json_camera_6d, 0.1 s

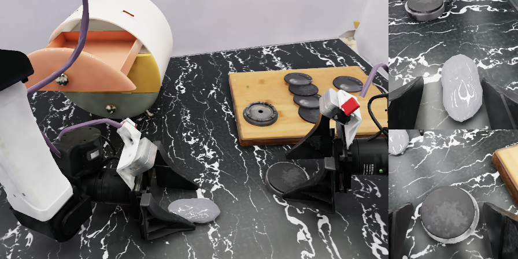R 172 73 491, -91 4 42, 30 -65 70, 88. L -9 125 478, 100 6 -1, -5 67 -74, 74. Camera 433, -6 -73 -68
{"right": {"position": [0.172, 0.073, 0.491], "rotation": [-0.303, -0.761, -0.574, 0.298, -0.647, 0.701], "gripper": 0.088}, "left": {"position": [-0.009, 0.125, 0.478], "rotation": [0.036, -0.739, -0.673, -0.048, 0.671, -0.740], "gripper": 0.074}}

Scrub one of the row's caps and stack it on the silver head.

{"right": {"position": [0.172, 0.056, 0.477], "rotation": [-0.310, -0.766, -0.564, 0.308, -0.642, 0.702], "gripper": 0.088}, "left": {"position": [-0.012, 0.132, 0.470], "rotation": [0.036, -0.736, -0.677, -0.078, 0.673, -0.736], "gripper": 0.074}}
